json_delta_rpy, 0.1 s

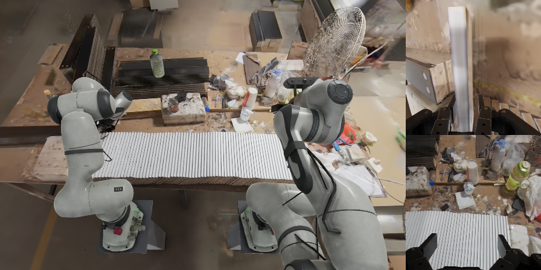R 351 -388 538, 49 0 -87, 1 -100 0, 88. L 522 611 80, -23 67 -70, -5 -73 -68, 33. Camera -191 -33 1255, 51 -1 -86, 0 -100 2

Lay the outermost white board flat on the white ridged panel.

{"left": {"position": {"x": -0.5, "y": 1.2, "z": 0.8}, "rotation": {"roll": 0.3, "pitch": 0.1, "yaw": -0.1}, "grip": 0.00}}
